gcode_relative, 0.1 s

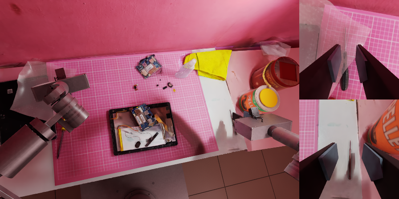R 354 -415 61, 47 -1 -88, -1 -100 0, 41. L 579 213 33, 42 7 -90, 16 -99 0, 24. Camera 317 78 743, 21 -21 -95, -18 -97 17

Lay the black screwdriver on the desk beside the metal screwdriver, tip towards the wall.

T1 G91 G1 X0.0 Y0.0 Z0.0 A0.0 B0.0 C0.0 S41.0
T2 G91 G1 X-0.7 Y1.2 Z0.1 A0.0 B0.0 C0.0 S23.2
